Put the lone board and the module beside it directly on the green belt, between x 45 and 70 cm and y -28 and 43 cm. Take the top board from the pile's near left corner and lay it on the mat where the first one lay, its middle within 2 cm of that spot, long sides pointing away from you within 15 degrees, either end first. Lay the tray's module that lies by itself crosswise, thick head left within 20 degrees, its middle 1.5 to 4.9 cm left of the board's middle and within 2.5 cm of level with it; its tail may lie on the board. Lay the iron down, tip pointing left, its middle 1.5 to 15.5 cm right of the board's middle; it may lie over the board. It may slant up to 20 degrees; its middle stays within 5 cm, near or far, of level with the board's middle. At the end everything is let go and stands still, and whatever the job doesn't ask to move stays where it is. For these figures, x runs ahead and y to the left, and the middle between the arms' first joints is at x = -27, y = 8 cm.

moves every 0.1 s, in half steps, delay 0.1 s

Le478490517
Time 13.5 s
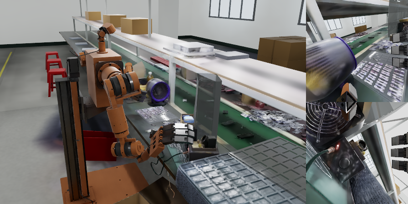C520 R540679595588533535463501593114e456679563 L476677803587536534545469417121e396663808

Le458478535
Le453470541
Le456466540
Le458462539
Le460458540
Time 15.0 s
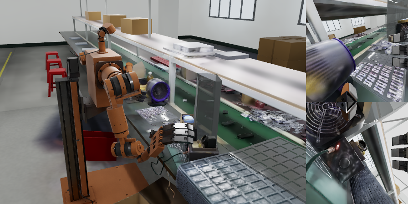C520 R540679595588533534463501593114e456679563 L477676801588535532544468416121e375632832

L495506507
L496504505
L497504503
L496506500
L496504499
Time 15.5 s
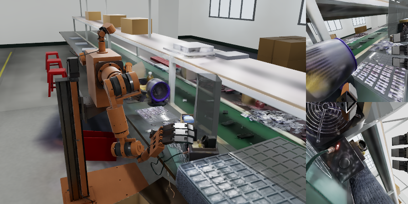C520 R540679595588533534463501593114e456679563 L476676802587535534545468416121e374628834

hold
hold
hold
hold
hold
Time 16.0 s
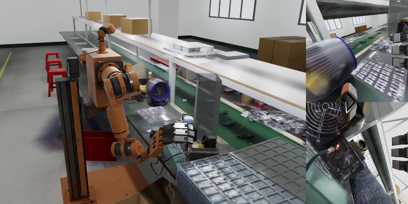C520 R540679595588533534463501593114e456679563 L476677803587536534546469417121e374627834

L501502487497494507493
L503502475495488513493
L508504449488478523500
L508510428481468536500
L511510408474460537500
L515514394470452537500
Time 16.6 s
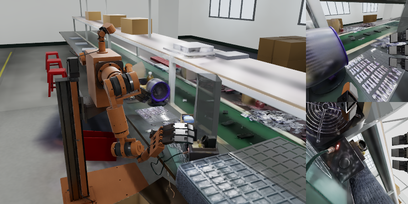C520 R540679595588533534463501593114e456679563 L477679790568558545568473432114e373628833

L517518393469448533500
L520520396469448529500
L515520414475456520500
L516516433485464511500
L509512456491476507500
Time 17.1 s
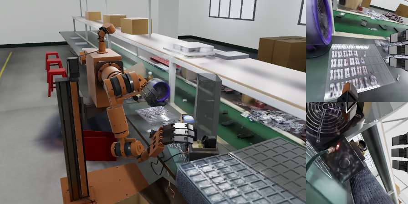C520 R540679595588533534463501593114e456679563 L482683764527584547595483476114e370636829

L507506473494484504500
L509510461491478505500
L515516448487470506500
L521524420482458508500
L527530401477446508500
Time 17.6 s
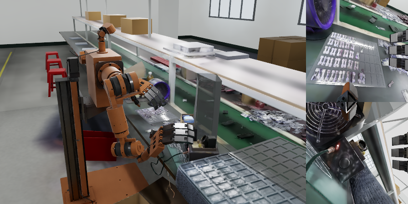C520 R540679595588533534463501593114e456679563 L485688751509590542599489502114e371645822

L536530394475444503500
L540530395476442501500
L534530404478452502500e533604369
L526528414480462503500e508584363
L519524441489478500500
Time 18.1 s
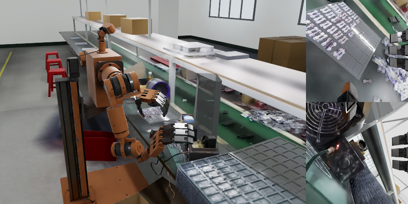C520 R540679595588533534463501593114e456679563 L493697725490597521587498550115e383665801

L513518458496494500500
L506510481
L502502494
hold
hold
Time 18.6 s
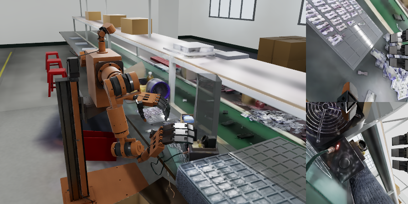C520 R540679595588533534463501593114e456679563 L495700717488598518584500555115e383672787

L498506499500486496460
L497512497499474491460
L496522494501454487460
L496528488503436482460
L496524490504444484505
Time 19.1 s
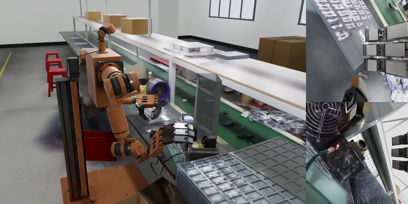C520 R540679595588533534463501593114e456679563 L495704717491599515565495576030e378675772

L499516491503458486493
L508514497501478492500
L514512502501494498500
L508510501
L502506501
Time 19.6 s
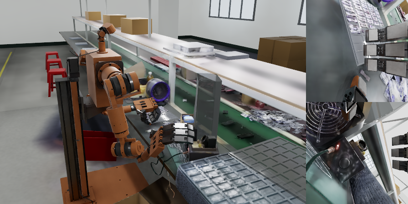C520 R540679595588533534463501593114e456679563 L496709715495599514544490589029e380677752

hold
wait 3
L502500501
L504502501
L504502501
L504502501
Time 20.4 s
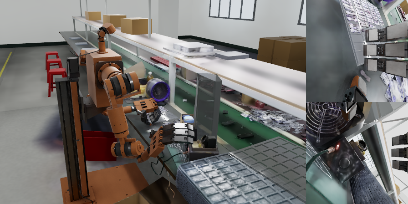C520 R540679595588533534463501593114e456679563 L497710715495599514544489589029e380677752

L504502501
L506502502
L506502502
L504500501
L502502501
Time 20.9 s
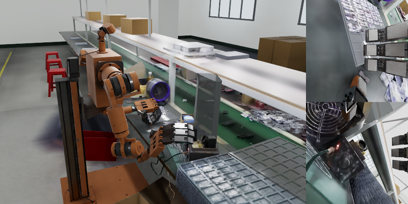C520 R540679595588533534463501593114e456679563 L498710716495599515544489589029e381677753

L502504501
L504504501
L504504500
L503504499
L502502501
